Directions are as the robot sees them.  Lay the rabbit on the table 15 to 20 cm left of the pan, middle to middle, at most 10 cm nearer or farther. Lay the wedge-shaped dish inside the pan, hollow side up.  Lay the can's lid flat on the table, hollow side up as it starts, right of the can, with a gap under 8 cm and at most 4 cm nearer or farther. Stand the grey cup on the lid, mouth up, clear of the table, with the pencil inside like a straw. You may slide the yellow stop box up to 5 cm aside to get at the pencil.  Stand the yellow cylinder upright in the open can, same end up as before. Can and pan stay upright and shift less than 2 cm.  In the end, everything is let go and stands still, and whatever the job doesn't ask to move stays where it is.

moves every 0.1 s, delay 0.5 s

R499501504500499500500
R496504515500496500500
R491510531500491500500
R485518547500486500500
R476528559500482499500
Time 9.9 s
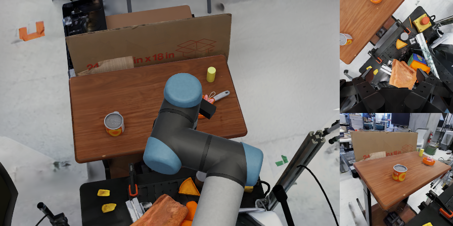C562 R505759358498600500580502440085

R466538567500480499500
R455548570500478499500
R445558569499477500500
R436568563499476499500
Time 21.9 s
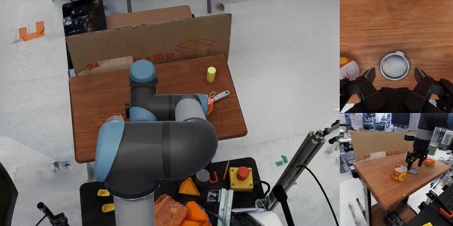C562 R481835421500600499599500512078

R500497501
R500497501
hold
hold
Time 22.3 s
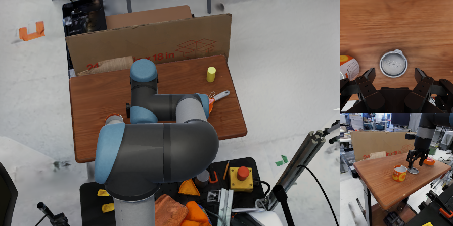C562 R481834421500600499599500512078

hold
R502500498500498499500
R509501490498494496500
R518502479496488492500
R528503467494482488500
R535502457491477485500
R541500449488473482500
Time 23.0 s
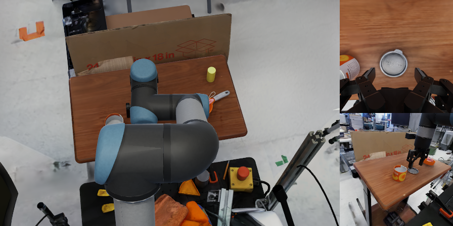C562 R481834421501600500599499512078

R544496446485469481500
R546492444482467481500
R545488444480467482500
R543485446479469483500
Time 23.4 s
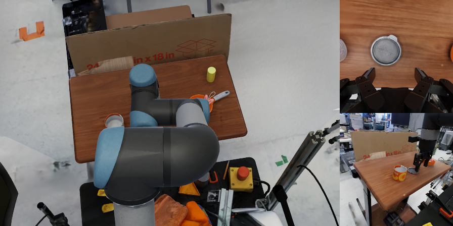C562 R490834410514599494594488532078

R539484451478471484500
R534484457479474486500
R527485465481478489500
R520487474485484492500
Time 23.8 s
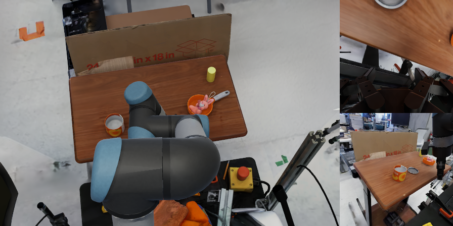C562 R506832389541589483569481569078

R511492484491490495500
R504497493496496498500
R500500498
hold
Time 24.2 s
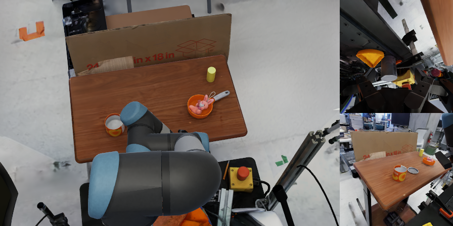C562 R519826372562575478539494592078

hold
hold
R501505499500499500484
R503508498500499500484
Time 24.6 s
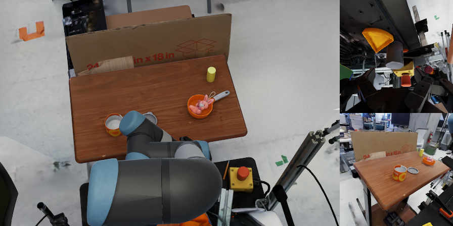C562 R522824369567571478532500595078

R504510498500500500486
R504509498
R504509498
R503509498
